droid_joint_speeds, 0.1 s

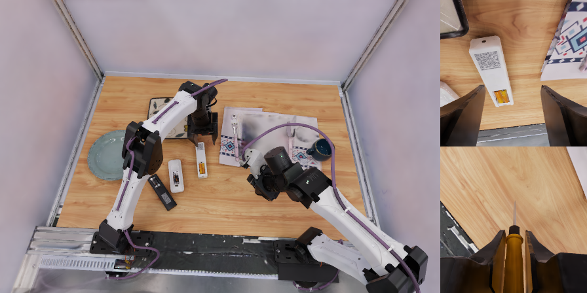R joints 40 59 50 -49 -11 -15, 168 -142 148, 29 47 -84, 85 -53 -1, 17. L joints -29 139 128 -76 7 -33, 377 49 68, -1 -14 -99, 7 -99 13, 62. Camera -106 -17 937, 47 1 -88, 4 -100 1

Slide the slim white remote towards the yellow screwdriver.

[0.01, 0.03, -0.01, 0.01, 0.00, 0.06, 1.00, 0.01, 0.19, 0.33, -0.16, -0.02, -0.08, 0.33]
